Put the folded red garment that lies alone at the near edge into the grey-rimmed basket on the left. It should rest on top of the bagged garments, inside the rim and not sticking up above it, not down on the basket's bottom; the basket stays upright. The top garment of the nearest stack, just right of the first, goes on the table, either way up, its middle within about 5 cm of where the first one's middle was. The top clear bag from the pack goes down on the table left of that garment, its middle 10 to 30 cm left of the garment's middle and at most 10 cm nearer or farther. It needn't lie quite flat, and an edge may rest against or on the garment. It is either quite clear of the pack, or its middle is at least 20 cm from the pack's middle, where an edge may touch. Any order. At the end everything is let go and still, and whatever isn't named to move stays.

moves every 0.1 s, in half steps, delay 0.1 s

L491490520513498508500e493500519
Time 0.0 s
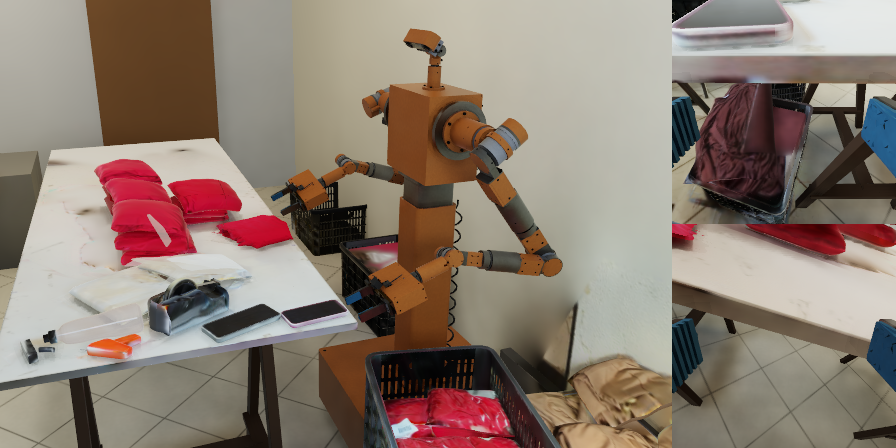C520 R445683799413538469457473586088e571676868 L509690615411533468466500594088e645680670

L466454564544496534500e476500565
L443406602578490559500e454494619
L439364601599486574500e432484648
L452340568600484579500e424472648
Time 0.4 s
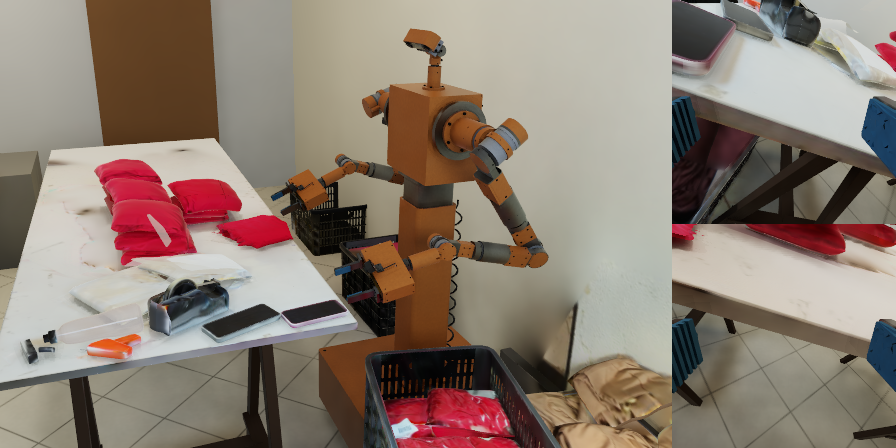C520 R445683799413538469457473586088e571676868 L500676631405517474470450581088e640679684

L474354526584484568500e428466621
L490406504551488543500e451476573
L497464496519494517500e482490525
L500494498
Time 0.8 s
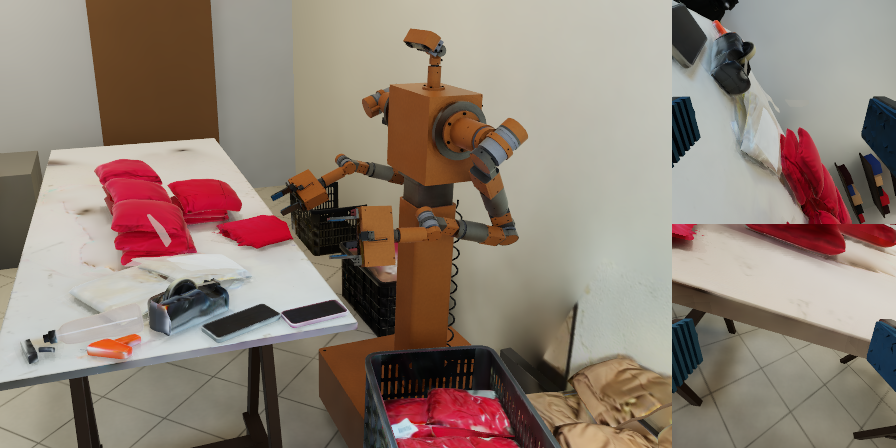C520 R445683799413538469457473586088e571676868 L494650637406491466495408539088e627674707

hold
L502498498
L502498498
L502498498
hold
L493500505502504500500e497506492
L468502525508512501500e482514487
L435502553514520502500e460524480
